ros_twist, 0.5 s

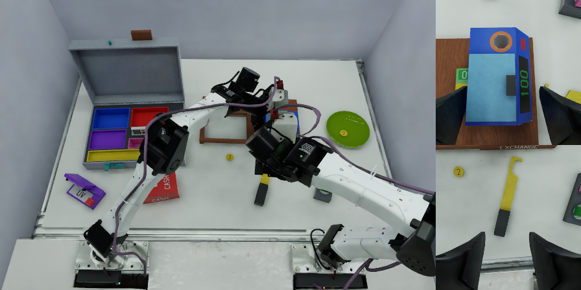R 214 -143 195, 62 -5 -78, -7 -100 1, 54. L 427 -178 85, -3 -87 -49, -100 4 0, 88. Camera -166 6 976, 49 0 -87, 1 -100 0

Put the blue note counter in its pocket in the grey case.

right_twist: {linear: {x: 0.000, y: 0.000, z: 0.000}, angular: {x: 0.00, y: 0.00, z: 0.00}}
right_gripper: {position: 0.055}
left_twist: {linear: {x: 0.000, y: -0.011, z: -0.021}, angular: {x: 0.00, y: 0.00, z: 0.00}}
left_gripper: {position: 0.088}
